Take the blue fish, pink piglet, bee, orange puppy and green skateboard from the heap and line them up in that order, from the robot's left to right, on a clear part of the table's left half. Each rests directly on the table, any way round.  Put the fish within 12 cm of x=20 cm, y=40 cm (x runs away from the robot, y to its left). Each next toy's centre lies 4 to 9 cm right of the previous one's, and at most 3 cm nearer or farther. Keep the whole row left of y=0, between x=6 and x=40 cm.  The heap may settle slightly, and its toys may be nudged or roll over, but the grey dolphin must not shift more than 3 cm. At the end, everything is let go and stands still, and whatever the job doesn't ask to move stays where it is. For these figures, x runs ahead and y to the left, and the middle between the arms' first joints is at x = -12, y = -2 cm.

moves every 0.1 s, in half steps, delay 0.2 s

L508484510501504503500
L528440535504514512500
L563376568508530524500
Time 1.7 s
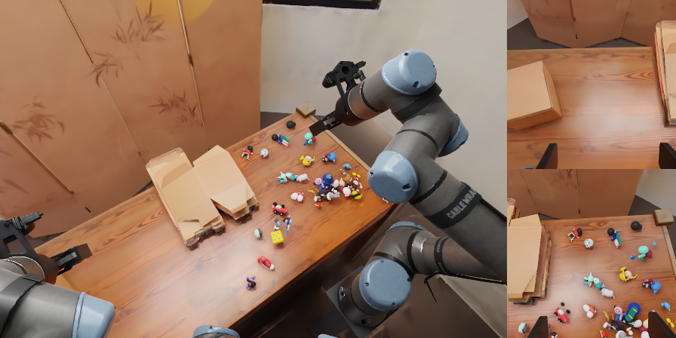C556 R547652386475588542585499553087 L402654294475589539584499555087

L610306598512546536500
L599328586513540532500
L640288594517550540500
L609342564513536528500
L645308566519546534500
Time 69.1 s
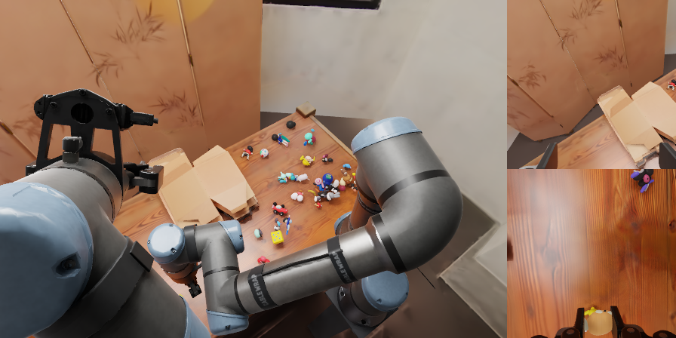C556 R455728305500600500554500416026 L446594315473568568596527511087

R503544502
R503544502
R503544502
R503546502
R503550502
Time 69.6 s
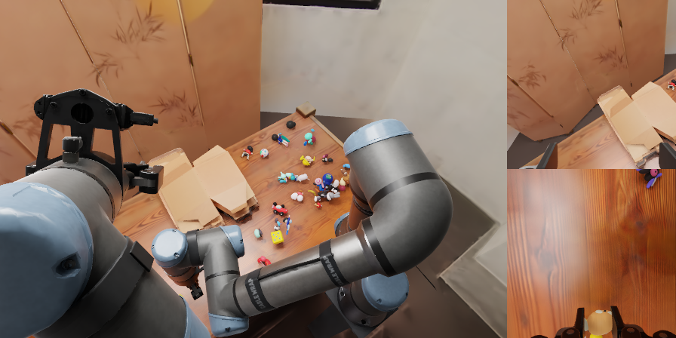C556 R455735305500600500554500416026 L446594315473568568596527511087

R502550501
R502552501
R503544502
R503544502
R503544502
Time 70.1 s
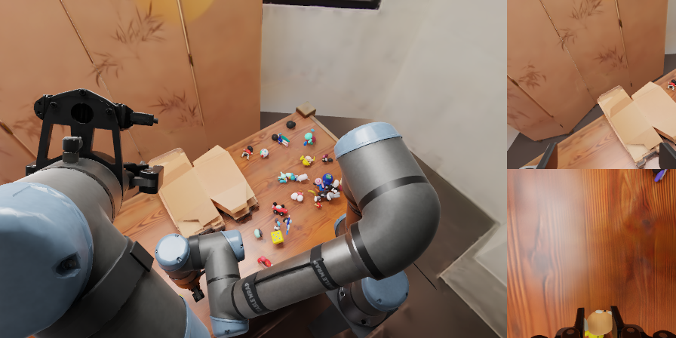C556 R455742305500600500554500416026 L446594315473568568596527511087

R503546502
R503550502
R503550502
R503552502
R503544502
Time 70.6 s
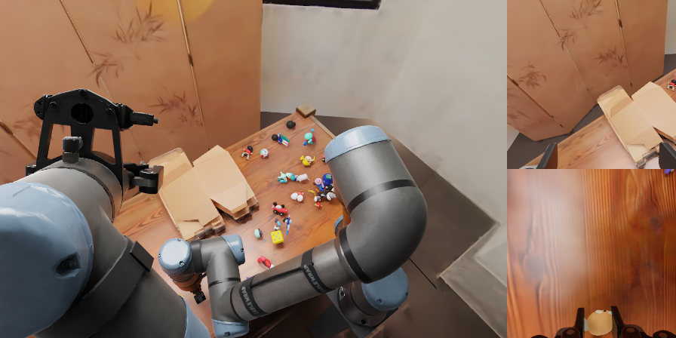C556 R455749305500600500554500416026 L446594315473568568596527511087

R503536502
R503528502
R503520502498500499514
R503512502498500499513
R503506502498500499513
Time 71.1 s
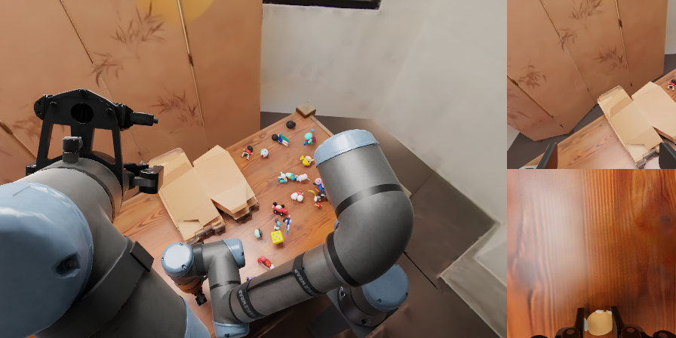C556 R455755305500600500554500416026 L446594315473568568596527511087

R503504502500500500513
R503488502500500500513
R503472502
R502436501
R502402501
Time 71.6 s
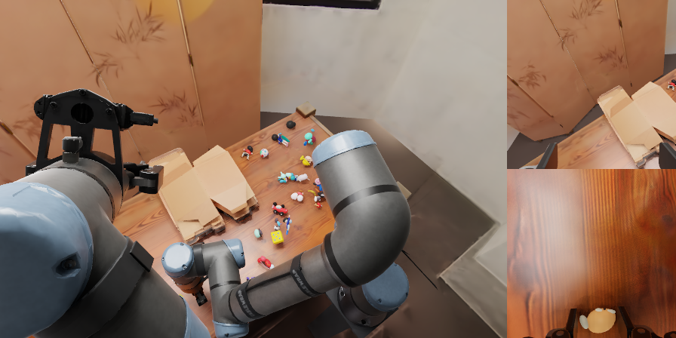C556 R455755305501600500554500416039 L446594315473568568596527511087

R500376500
R500360500
R502352501
R502350501
R502348501
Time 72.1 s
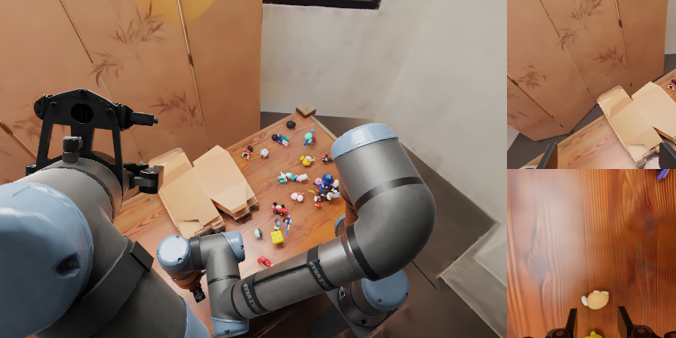C556 R455742305501600500554499416039 L446594315473568568596527511087

R502348501
R502382501
R502418501
R502452501
R502474501
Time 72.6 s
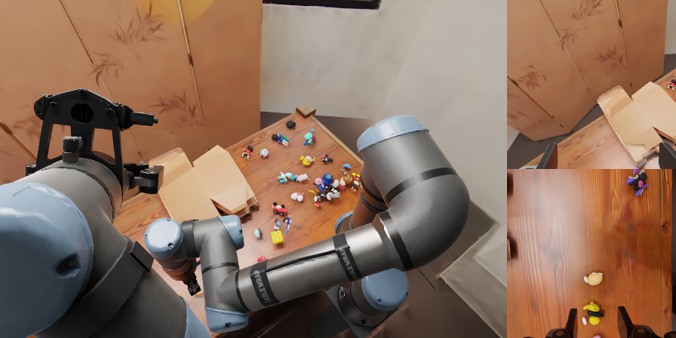C556 R455720305501600500554499416039 L446594315473568568596527511087

R502486501
R500494500
hold
hold
hold
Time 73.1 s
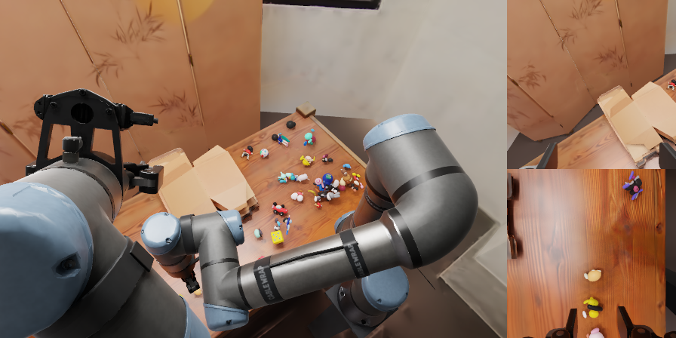C556 R455715305501600500554500416039 L446594315473568568596527511087

hold
hold
hold
R502504501
hold
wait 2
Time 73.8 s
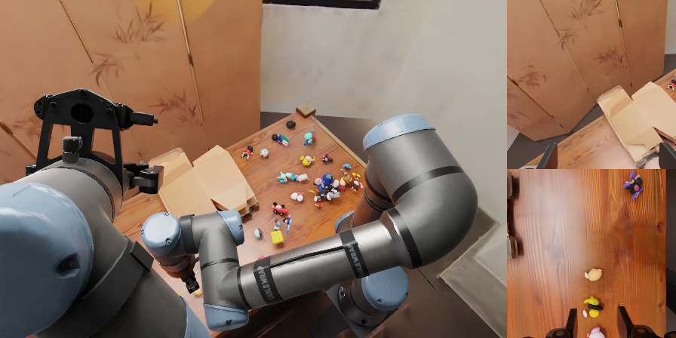C556 R455716305500600500554500416039 L446594315473568568596527511087

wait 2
R502500508501502498500
R505502529501510496500
R512506563498522492500
R520510601496538488500
R535516644494554484500
R553520683493570478500
R574524716489586473500
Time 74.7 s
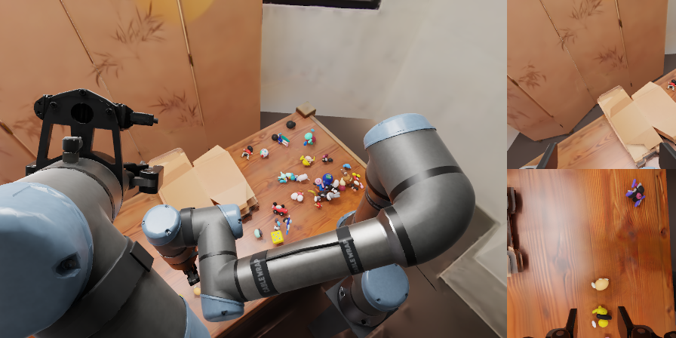C556 R457717312504600499547498412039 L446594315473568568596527511087

R600524742486600470500
R585518692489580476500
R608518700488588475500
R633520709485596471500
R611514666488578478500
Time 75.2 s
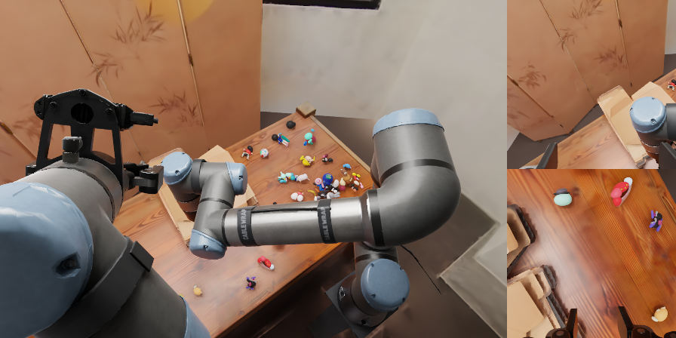C556 R468720343515598490505489401039 L446594315473568568596527511087

R642516681483592475500
R673516689480602472500
R643512651484582477500
R673512659479594474500
R701510657477604473500
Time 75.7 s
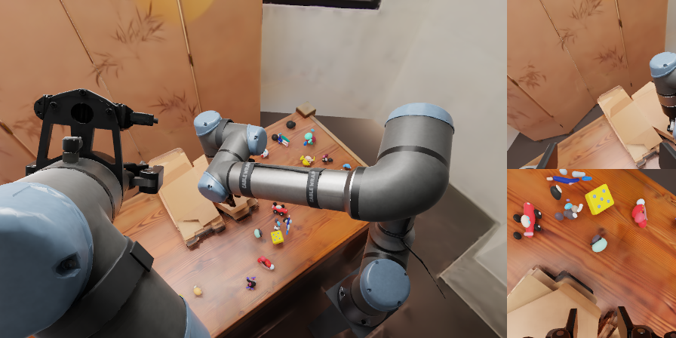C556 R488723371520595474458484410039 L446594315473568568596527511087

R664508622481584478500
R692506623478594476500
R710504613473600475500
R736504611470608473500
R689502583475586479500
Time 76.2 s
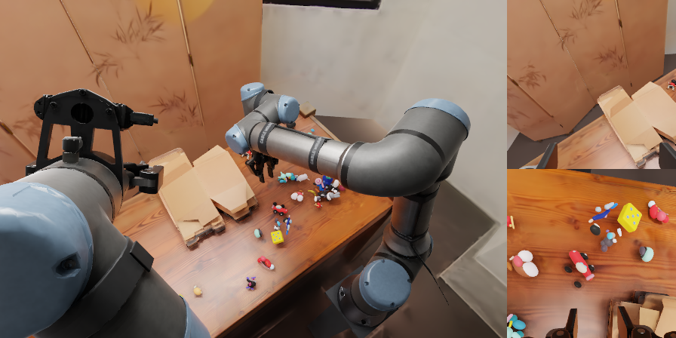C556 R515725392515588455420484442039 L446594315473568568596527511087

R696502573474588481500
R694500558473586483500
R700498549470588483500
R693498540472584484500
R675498528474576485500
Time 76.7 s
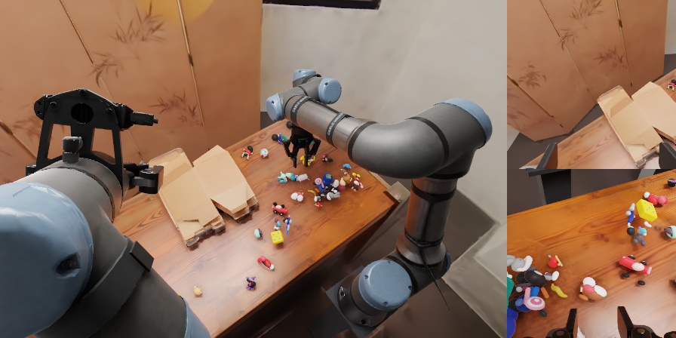C556 R546725405499580440401490489039 L446594315473568568596527511087

R644498520479562489500
R605498511484546492500
R567498508489530495500
R537498505494518498500
R519498503496508499500
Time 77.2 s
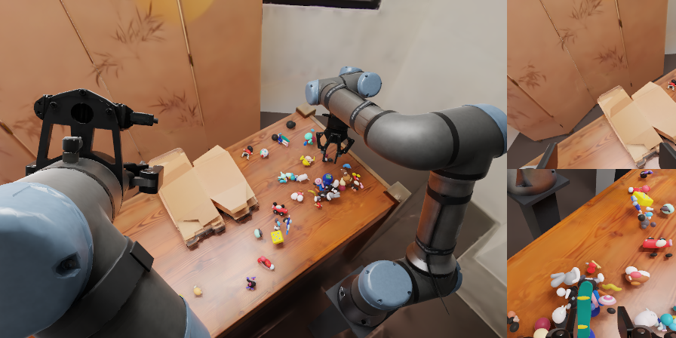C556 R570725409481573434404498526039 L446594315473568568596527511087

R508498503
R503498502
hold
hold
hold
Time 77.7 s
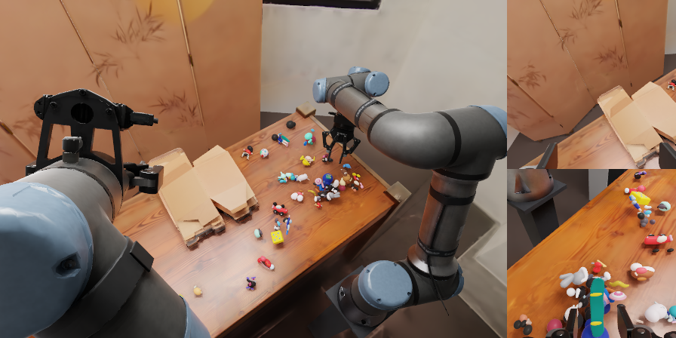C556 R574725409478571433405500531039 L446594315473568568596527511087

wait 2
R495510492500502500492
R494518484500502500492
R491528477500502500492
R490532472
R489534469
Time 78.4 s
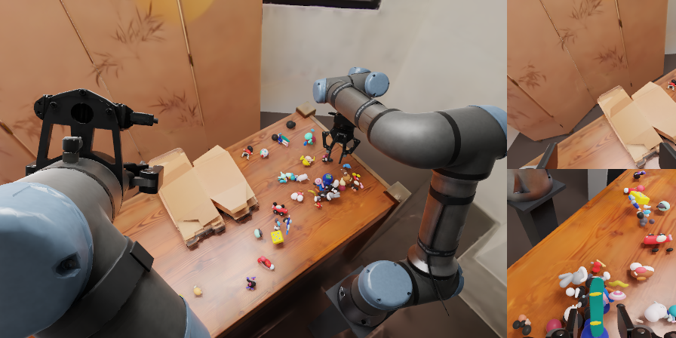C556 R574726409477571433405499532037 L446594315473568568596527511087

R487534468500502500500
R489532469
R489532469
R489532469
R489532469
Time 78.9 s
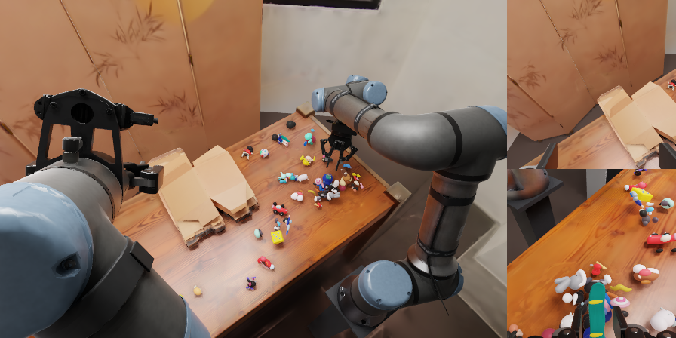C556 R572731405476571433406499533031 L446594315473568568596527511087

R489534466
R490528472
R492522476
R493518481
R494512487500500500469
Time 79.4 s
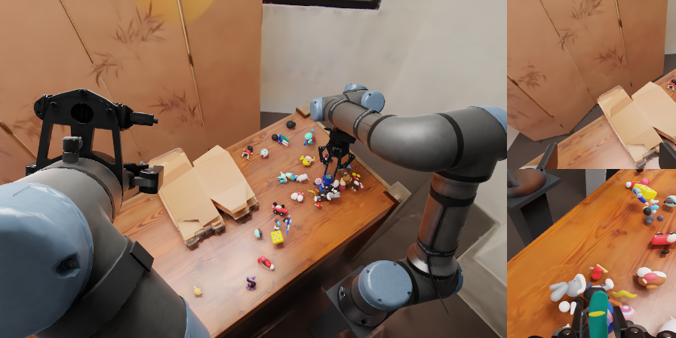C556 R571736400476571433406499533031 L446594315473568568596527511087

R497506491500500500469
R499502494500500500469
hold
R499500497500500500478
R500500500500500500483
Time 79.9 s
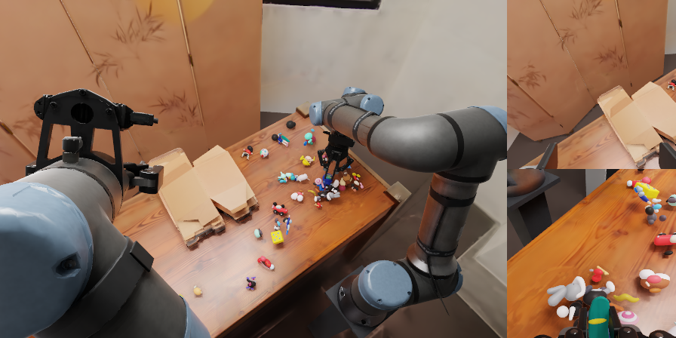C556 R570737399476571433406499533020 L446594315473568568596527511087

R501488503500500500483
R503476507500500500483
R503434507
R502396508
R503362507
R503342507
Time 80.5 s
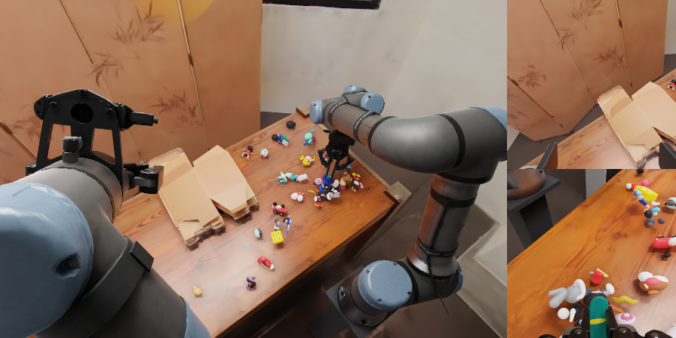C556 R570734399476571433406499533017 L446594315473568568596527511087

R504330505
R504326505
R503366502
R503408502
R502448501
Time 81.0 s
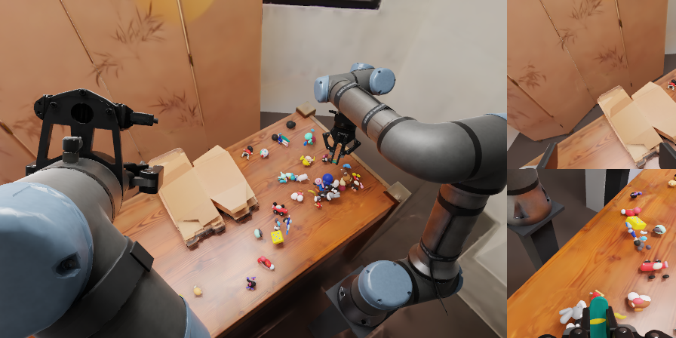C556 R570712400476571433406499533017 L446594315473568568596527511087

R502474501
R502486501
R502494501
R502496501
hold
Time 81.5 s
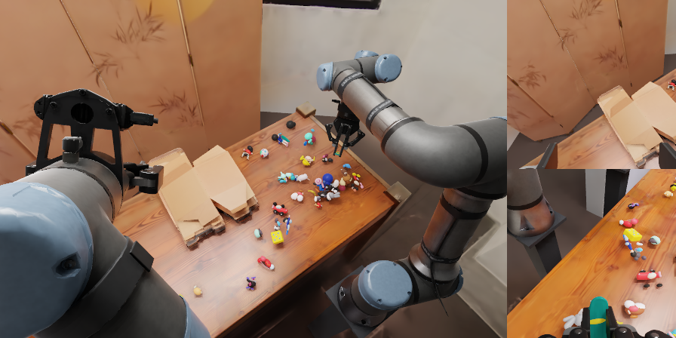C556 R570703400476571433406499533017 L446594315473568568596527511087

hold
R496504499
R478508497502496497490
R452516493506488494490
R421524486509480489490
R388534477514472485490
R357542466521464483490
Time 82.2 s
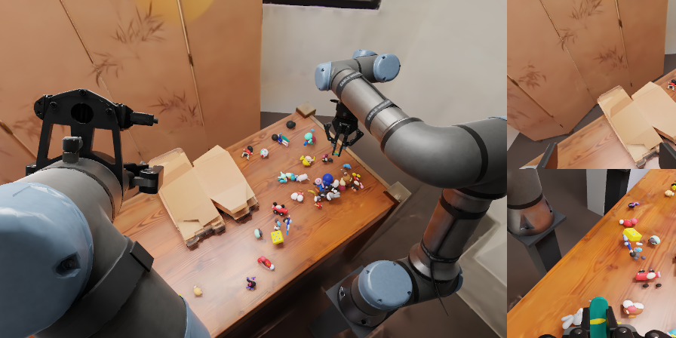C556 R568703400478572434405500531017 L446594315473568568596527511087

R330548453526458481490
R305554437531452482490
R286558418535448482490
R273560395540446486490
R324546411531458489490
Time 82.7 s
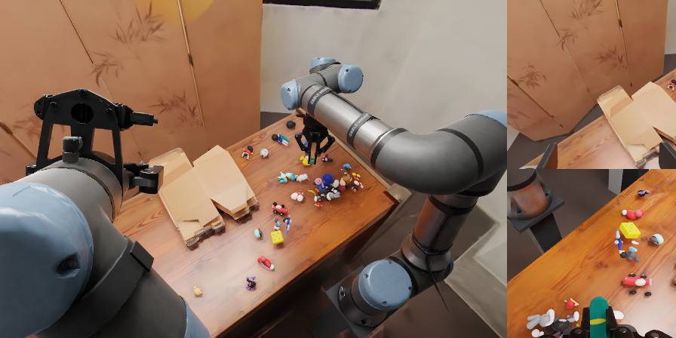C556 R546709395497580440401506513017 L446594315473568568596527511087

R321546393533458493490
R317546374535456497490
R304548346539452502490
R346538371534462503490
R344538351533460507490
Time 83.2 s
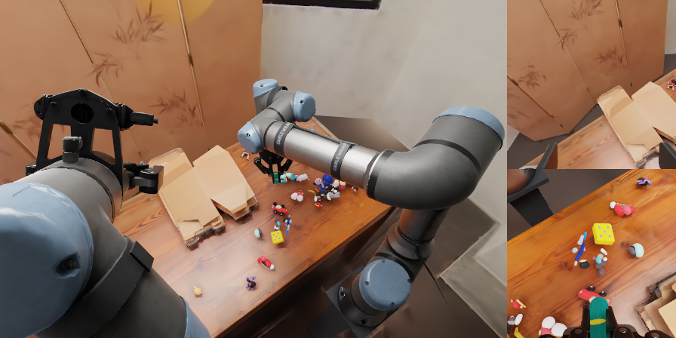C556 R517716380514589457401511490017 L446594315473568568596527511087

R350536331535460513490
R348536305535458516490
R383528340527466513490
R390526328525466516490
R403524320523468520490
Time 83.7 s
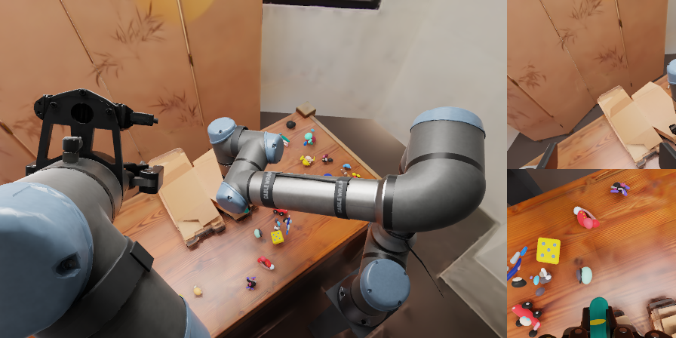C556 R492722357518596479405511471016 L446594315473568568596527511087

R409522307522466524490
R419520302520468525490
R434518311517470525490
R450514331514474523490
R465512360510478518490
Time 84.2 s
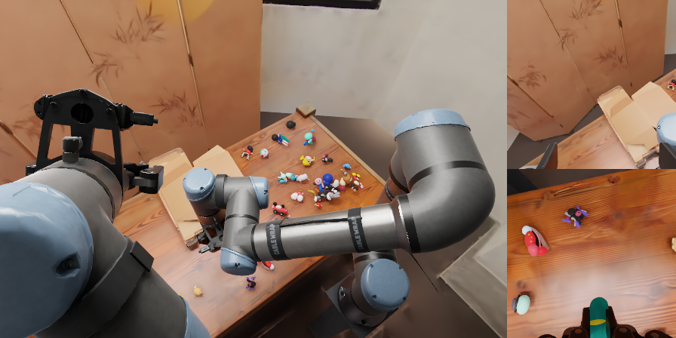C556 R477725330510599493411506456016 L446594315473568568596527511087

R478508398506484513490
R488506435505490508490
R494504462502494504490
R499504480
R499504490
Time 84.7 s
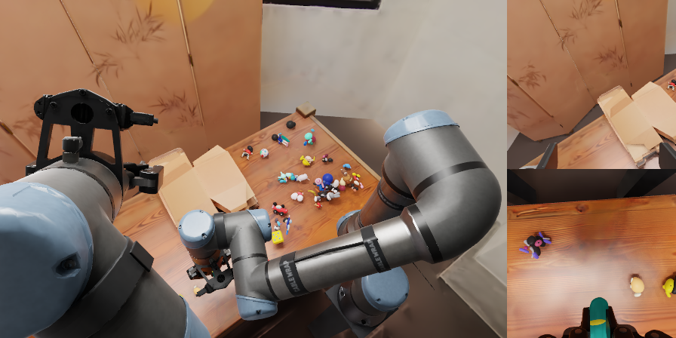C556 R471726310501600499415500447016 L446594315473568568596527511087

R502504494
R502504497
R501504498
hold
hold
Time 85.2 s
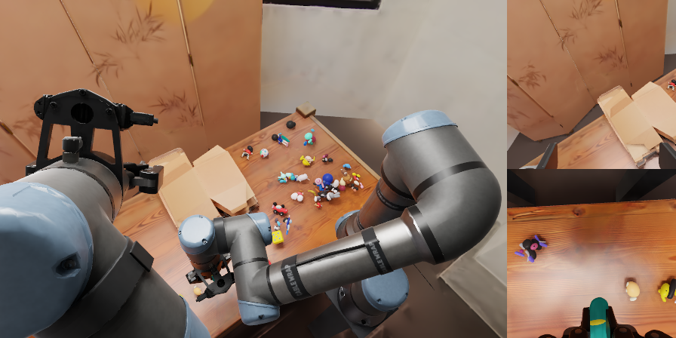C556 R471726309500600499416500446016 L446594315473568568596527511087

R500514500
R500524500
R500536500
R500542500
R500546500
R500548500
R500542500
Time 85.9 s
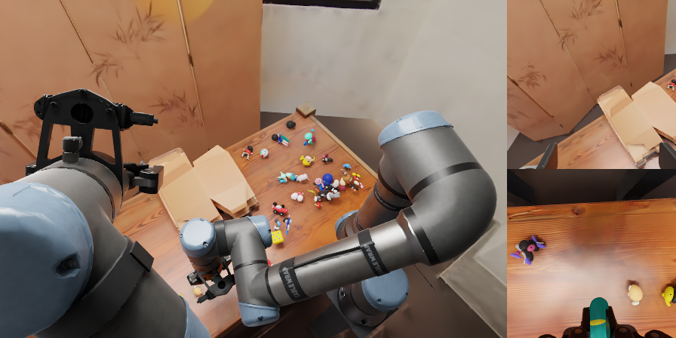C556 R471730309500600499416500446016 L446594315473568568596527511087

R500542500
R500542500
R500544500
R500546500
R500548500
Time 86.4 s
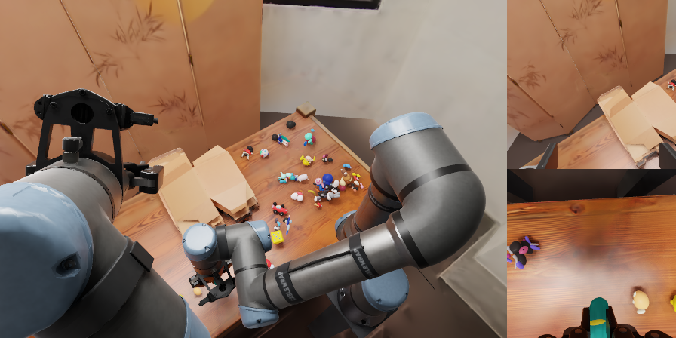C556 R471737309500600499416500446016 L446594315473568568596527511087

R500548500
R500542500
R500542500
R500544500
R500546500
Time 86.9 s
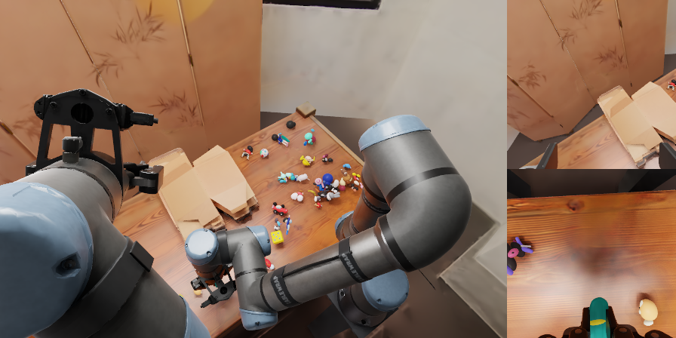C556 R471744308500600499416500446016 L446594315473568568596527511087

R499548502
R499548502
R499548502
R499542502
R500534500
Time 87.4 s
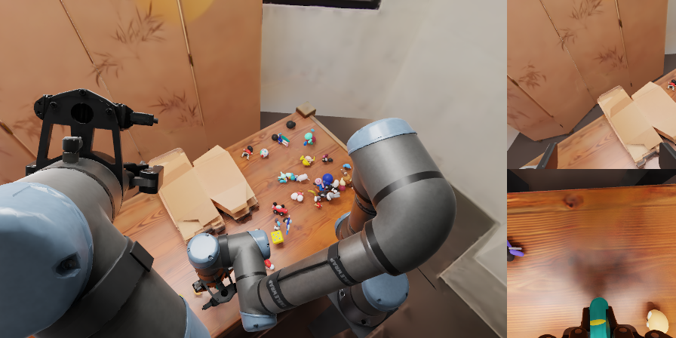C556 R471751308500600499416500446016 L446594315473568568596527511087

R502528501
R502518501500500500514
R500510500500500500512
R499506502500500500512
R499502502500500500512
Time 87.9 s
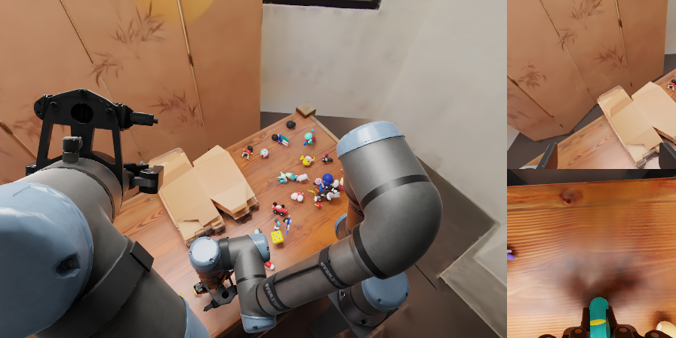C556 R471756308500600499416500446016 L446594315473568568596527511087

R499486502500500500512
R499470502
R499436502
R497404501
R497380501499500502540
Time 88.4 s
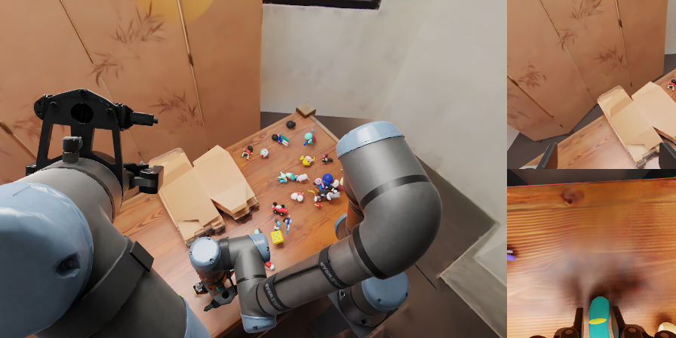C556 R471756309501600500416500446028 L446594315473568568596527511087

R497366501499500502540
R499358502499500502540
R500354500500500500540
R500386500500500500540
R500420500500500500534
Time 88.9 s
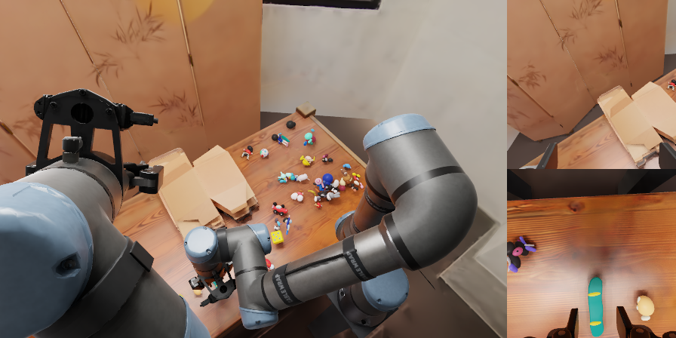C556 R471739309500600499416500446045 L446594315473568568596527511087

R500454500500500500520
R500474500500500500519
R500488500500500500514
R498498499500500500505
R498506499
